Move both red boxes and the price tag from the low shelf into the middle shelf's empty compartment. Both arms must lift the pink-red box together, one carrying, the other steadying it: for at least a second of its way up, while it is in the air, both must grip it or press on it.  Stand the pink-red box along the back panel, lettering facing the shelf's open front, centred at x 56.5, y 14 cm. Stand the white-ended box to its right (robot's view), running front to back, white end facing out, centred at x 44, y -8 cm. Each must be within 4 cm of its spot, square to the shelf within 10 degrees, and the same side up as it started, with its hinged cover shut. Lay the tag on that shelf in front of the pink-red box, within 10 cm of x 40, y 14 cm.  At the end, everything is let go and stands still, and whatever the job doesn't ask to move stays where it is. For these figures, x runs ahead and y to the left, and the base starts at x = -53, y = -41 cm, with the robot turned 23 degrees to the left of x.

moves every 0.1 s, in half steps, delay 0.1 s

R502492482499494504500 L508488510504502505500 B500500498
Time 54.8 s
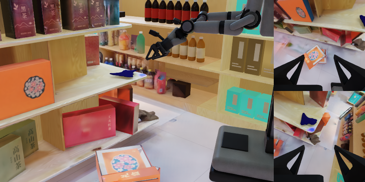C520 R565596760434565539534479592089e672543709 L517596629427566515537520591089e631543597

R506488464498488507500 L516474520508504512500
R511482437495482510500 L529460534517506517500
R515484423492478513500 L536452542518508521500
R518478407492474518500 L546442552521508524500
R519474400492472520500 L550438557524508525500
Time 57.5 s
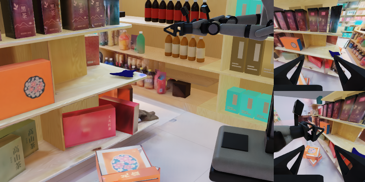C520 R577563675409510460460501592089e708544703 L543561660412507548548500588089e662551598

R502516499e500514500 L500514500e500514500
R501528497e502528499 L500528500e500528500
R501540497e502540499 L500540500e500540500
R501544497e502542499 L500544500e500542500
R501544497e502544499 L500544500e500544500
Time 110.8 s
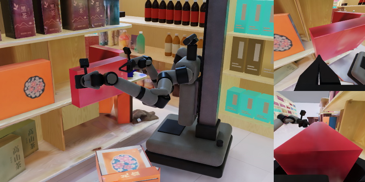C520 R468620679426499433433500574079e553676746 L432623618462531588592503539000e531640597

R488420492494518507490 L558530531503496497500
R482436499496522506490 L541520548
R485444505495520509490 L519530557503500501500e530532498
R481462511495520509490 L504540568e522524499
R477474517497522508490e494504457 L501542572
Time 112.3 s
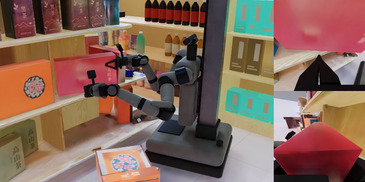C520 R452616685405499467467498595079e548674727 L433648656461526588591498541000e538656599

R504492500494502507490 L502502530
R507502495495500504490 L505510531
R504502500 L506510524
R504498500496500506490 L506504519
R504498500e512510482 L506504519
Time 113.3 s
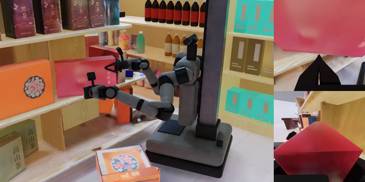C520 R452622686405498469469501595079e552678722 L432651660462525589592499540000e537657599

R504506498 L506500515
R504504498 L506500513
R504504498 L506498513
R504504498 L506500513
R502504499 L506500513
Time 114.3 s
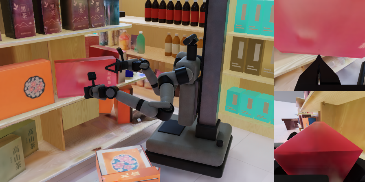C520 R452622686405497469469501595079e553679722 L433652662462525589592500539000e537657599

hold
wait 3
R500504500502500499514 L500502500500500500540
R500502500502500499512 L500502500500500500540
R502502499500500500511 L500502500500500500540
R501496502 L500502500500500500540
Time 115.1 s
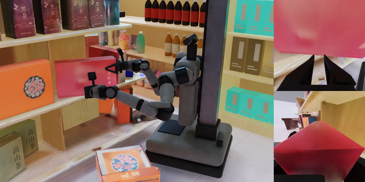C520 R452623686405498469469501595088e554680722 L433652662462525589592500539035e537657599

R521496508 L500502500500500500540
R541494513500498500500 L500502500500500500534
R558498518502496499500 L500502500500500500517
R562504521501496497500e531524506 L502502499500500500506
R565508519501494497500e534526507
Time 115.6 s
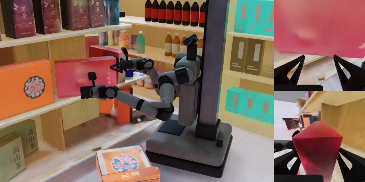C520 R461622688405498468468501595089e557682724 L433652662462525589592500539088e537657600

R563510518501494497500
R546536510501494497500 L493500518
R531562495502490499500 L487500536
R513552494502492499500 L492498532
R508554494501494497500 L496488530501496502500
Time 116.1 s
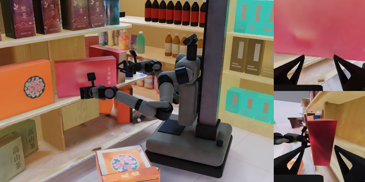C520 R473629690408500462462501592089e567689728 L432653666462526589592499539088e535657600

R509550496499494503500 L495492539500490500500
R509574496500492500500 L499496553502490499500
R505586498500492496500 L500498550502488499500
R502582504501494497500 L498498545502486499500
R503580501501492497500 L498496545502486499500
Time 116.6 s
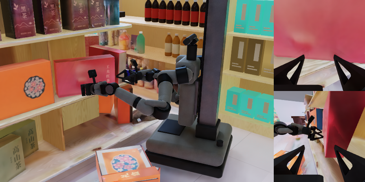C520 R475642689410499457457501590089e579694733 L430652674453526585588501548088e533656601

R500556500503494497500 L501498528503494497500
R500554500501496497500 L500496526503494497500
R500560500500494500500 L495498528502488499500
R501586502502492495500e537504530 L496498537502484499500
R500562500502494495500e521500528 L500498524502492499500
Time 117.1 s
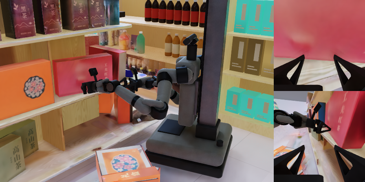C520 R475658689413500452452501587089e590696736 L428652682443526578581501559088e530657604

R506548508 L498498525501492497500
R507552516500498500500 L493498529501486497500
R511574519502496495500 L495498533502484499500
R519574524503496492500 L493496534502486499500
R527560536505500496500e544492540 L488498533502486499500
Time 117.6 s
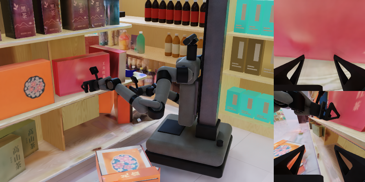C520 R477673691414503449449501586089e598696742 L426652689434526571573500568088e526658608

R529558542505502496500e545490543 L488496532500486500500
R531550545503502497500 L479498531500492500500
R531546552502504495500 L469498533500496500500
R534548548502504495500 L458498529e468510547
R523530527e524484535 L468500512502494499500e481514537
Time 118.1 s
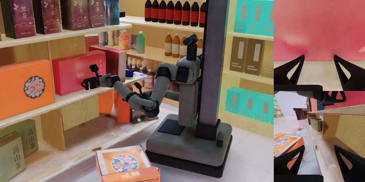C520 R485687702414509450450501587089e609694749 L423651699430525566569501573088e520659615

R522532530503500497500e521480543 L467502514
R525534542505502498500 L458508525
R532548554505504496500 L450508531
R524530529 L469508518
R521530528500500496500e517476538 L470506517
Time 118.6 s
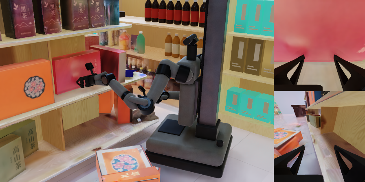C520 R492697711413514452452501588089e618689757 L415651706428524565567501574089e514659624

R525534537503500497500e517468549 L463508525e479500542
R529544551507504497500 L458508529e476498550
R518534536505504496500 L473510518
R517528523 L475510518
R515524528501502497500e504476533 L471512519
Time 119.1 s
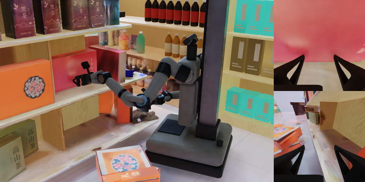C520 R497703717414516452452501587089e623684764 L408650711428524565567501575089e509658632

R515528530e500472539 L472512521
R511524526504502498500 L477512517
R505514517 L481512513
R505512517502502499500 L484514509
R506514519e493480525 L484514509
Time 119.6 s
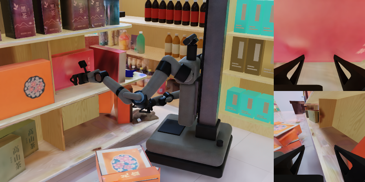C520 R500708721414518452452501588089e624680769 L403650715428524565567501575089e506656637

R505512517e490478531 L484514509
R503510516502502499500 L486514508
R503508516 L486516508
R501506513 L487516506
R500506509e493490514 L492516501
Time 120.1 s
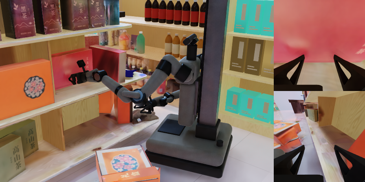C520 R502710724414519453452501588089e623677773 L401650718427524565567501575089e505655640

R497502508e492492512 L495516498
R497500508 L497518497
R497498508 L497518497
R496498506 L497518497
R498500505 L497518497
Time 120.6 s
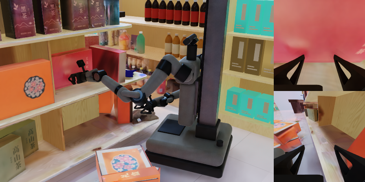C520 R503711724414519453453501588089e622675774 L400649718428524565567500574089e505654641

R498500505 L497516499
R497500503 L499512498
L499504498
hold
hold
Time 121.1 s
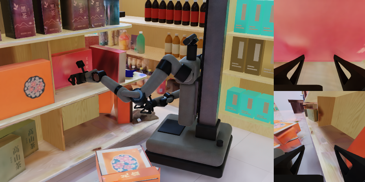C520 R502711725414519454453501588089e622675774 L400651719428525565567500574089e505654640

hold
L512500482500502500500
L521500464499504498500
L538498442500506500500
L547482433501508502500
L558484420499510503500
L566492412498510501500
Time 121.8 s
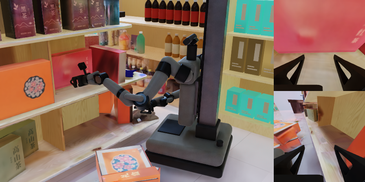C520 R502711725413519454453501588089e622675774 L406651707431525568570499571089e510656629

L569498408498512501500
L570504412496512500500
L571514414496514500500
L573518418497514499500e578526444
L571528418497514499500e582538457
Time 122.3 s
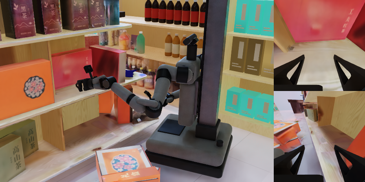C520 R502711725413519454453501588089e622675774 L421648681436524573575500566089e525659609

L573534424498514496500
L571536427498514496500
L568534431499514498500
L559546446497514499500
L547560453497510497500
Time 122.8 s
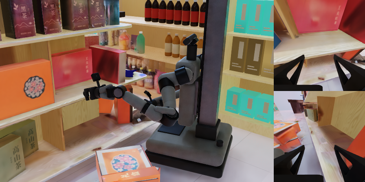C520 R502711725413519454453501588089e622675774 L436654659444525579582500557089e544666602

L535582469496506495500
L523592477
L515606489497502497500
L513616499496502495500
L510612502491500495500
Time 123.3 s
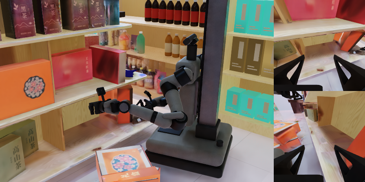C520 R502711725413519454453501588089e622675774 L443675654449529581585500553089e555671601

L507608501491500495500
L502600504486500493500e500510504
L500596504481498491500e491504504
L494576511476500491500
L490570511473500488500
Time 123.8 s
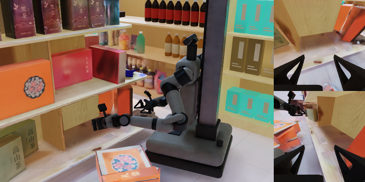C520 R502711725413519454453501588089e622675774 L446703656454542578586498551089e556673602

L489564514468500486500
L488560516465500485500
L488558516465502485500
L484554514465502485500
L482544508469500490500
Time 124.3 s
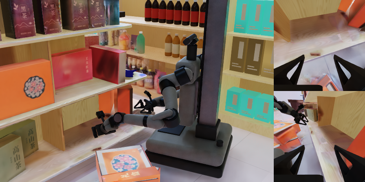C520 R502711725413519454453501588089e622675774 L446722661465568565587497550089e544667601

L479532507473500492500
L478520505481500495500
L481512506486500498500
L484502503492498501500
L490498502
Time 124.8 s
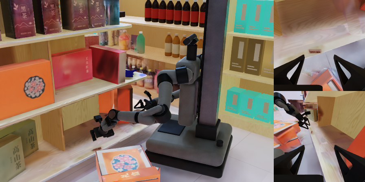C520 R502711725413519454453501588089e622675774 L445731663473581551587498549089e533663604

L492496497
L492496497
L492496497
L496498500
L496498500
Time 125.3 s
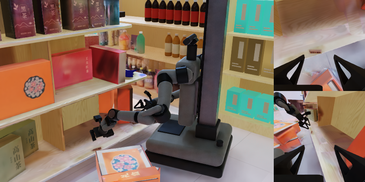C520 R502711725413519454453501588089e622675774 L444731663472582551587499549089e533663605

hold
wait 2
L492516501
L486532502
L483548505
L480550509
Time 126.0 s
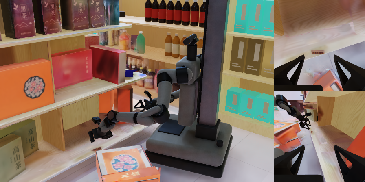C520 R502711725413519454453501588089e622675774 L441735662471582549586501550089e532664607

L484532509
L489524509
L492524508
L498524505
L503522507
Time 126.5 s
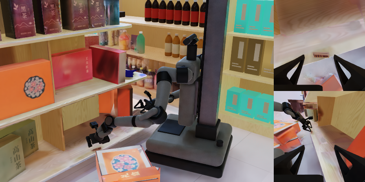C520 R502711725413519454453501588089e622675774 L437743663470582549586501551089e529668613

L501520506
L504522505
L506516504
L506512504
L503514503
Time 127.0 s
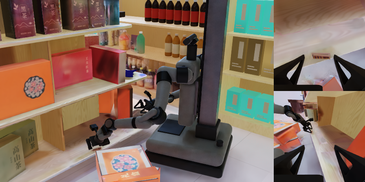C520 R502711725413519454453501588089e622675774 L437747663470582549586501551089e529670615

L506520504
L506520504
L507512506
L504504505
L504502505
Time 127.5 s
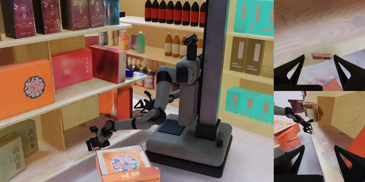C520 R502711725413519454453501588089e622675774 L437750663470582549586501551089e528671617

L504502505
L504504505
L506504504
L503504503
L503502501
hold
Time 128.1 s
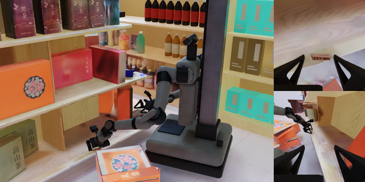C520 R502711725413519454453501588089e622675774 L437750664471582550587500550089e528671617

hold
hold
L502502499500500500460
L502502499500500500460
L500500500500500500460
L498500501500500500460
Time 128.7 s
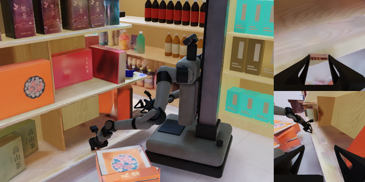C520 R502711725413519454453501588089e622675774 L437750664471582550587500550055e528671617

L500500500500500500460
L502502499500500500460
L500502500500500500460
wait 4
L501480497
L505460496
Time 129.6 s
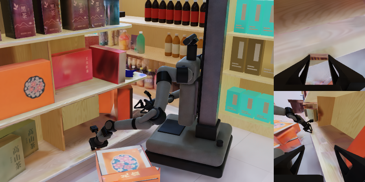C520 R502711725413519454453501588089e622675774 L437750664471582550587500550054e529671616

L508430492506500504490
L507408490510498509490
L517398479515496513490
L529398476519494513490
L538404477521494513490
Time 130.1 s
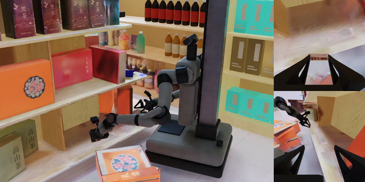C520 R502711725413519454453501588089e622675774 L439729660465575557585500553054e536666606

L540406482521496513490
L539408489518496512490
L535406495518496507490
L528398503516498506490
L518392505514498507490
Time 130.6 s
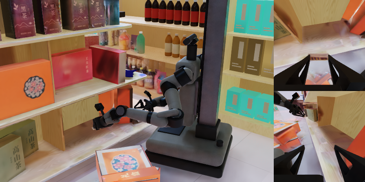C520 R502711725413519454453501588089e622675774 L444702653452560564581501559054e551666599

L512388512511498506490
L507384512509498505490
L504378514507498506490
L502374514508500508490
L505378515507500506490
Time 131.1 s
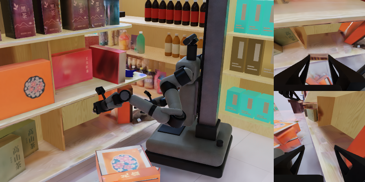C520 R502711725413519454453501588089e622675774 L445674652447553566578499563054e551666599

L506378513505498507490
L498390525502500505490
L491406535500500504490
L480440553496500500490
L471462563493500499490
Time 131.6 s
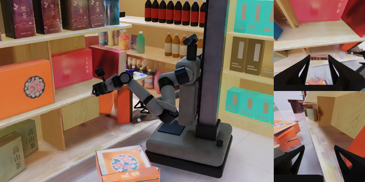C520 R502711725413519454453501588089e622675774 L443649656445549567577499564054e541661601

L478478554493500499490
L474480546493498499490
L469494553491498495490
L466500563490500493490
L475486533494498501490
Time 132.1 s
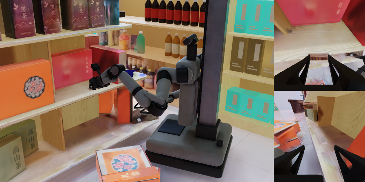C520 R502711725413519454453501588089e622675774 L437649672449557564577498563054e527651603

L473484534494498501490
L466494548492498497490e455444522
L464496562491500495490
L471474534
L468472536497496503490
